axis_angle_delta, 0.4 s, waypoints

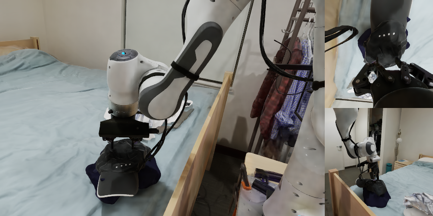R 546 34 140, 14 -20 -97, 85 52 2, 64. Camera 198 550 581, 35 -84 -42, -91 -42 9

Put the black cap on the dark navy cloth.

position: -6.2 2.2 11.0; rotation: 0.07 -0.50 0.86 2.1; gripper: 8.0
